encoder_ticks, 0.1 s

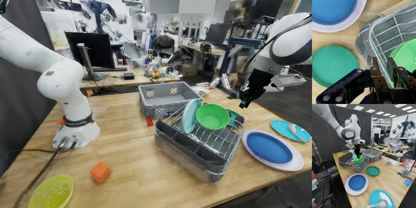R joints 2 11 2 -132 6 146 -5, 539 43 220, 5 6 -100, -6 100 5, 20. Camera 187 577 536, 80 -24 -55, -27 -96 2
2067,2173,2073,550,2114,3711,1991,20

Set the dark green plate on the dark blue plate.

2019,2241,2066,610,2174,3711,1933,25
